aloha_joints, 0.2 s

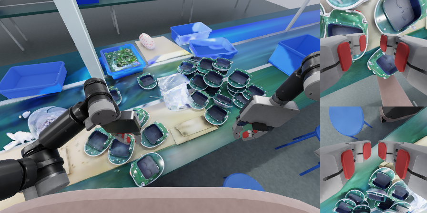R joints -48 63 -136 113 54 -117 73, 369 -398 191, 0 1 -100, 26 97 1, 20. L joints -120 -110 145 -87 -17 112 -63, 380 131 120, 5 -11 -99, -6 -99 10, 39. Torso joints 130. Base. Camera 77 1 808, 61 -2 -79, -1 -100 1
[-2.099, -1.912, 2.538, -1.522, -0.291, 1.955, -1.101, 0.37, -0.833, 1.099, -2.373, 1.969, 0.948, -2.051, 1.282, 0.19, 0.130, 0.000, 0.000, 0.000]

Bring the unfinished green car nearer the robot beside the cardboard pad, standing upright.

[-2.048, -1.920, 2.540, -1.593, -0.181, 1.982, -1.290, 0.36, -0.833, 1.099, -2.373, 1.969, 0.948, -2.051, 1.282, 0.19, 0.130, 0.000, 0.000, 0.000]
